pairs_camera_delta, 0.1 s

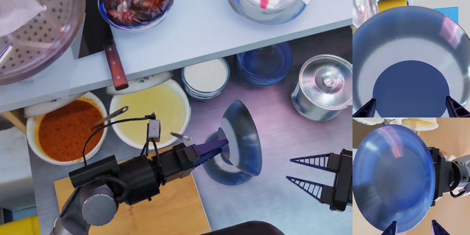R 239 107 777, -92 -19 35, -29 93 -24, 35. L 96 62 818, 90 -39 19, 5 -33 -94, 69. Camera 1084, 0 -37 -93

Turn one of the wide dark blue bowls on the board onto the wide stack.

R: position x=-18 y=-2 z=+3 rotation rx=-1.3 ry=-7.2 rz=+4.5 grip=+1 | L: position x=+9 y=-10 z=-5 rotation rx=+0.1 ry=+2.3 rz=-1.5 grip=-25
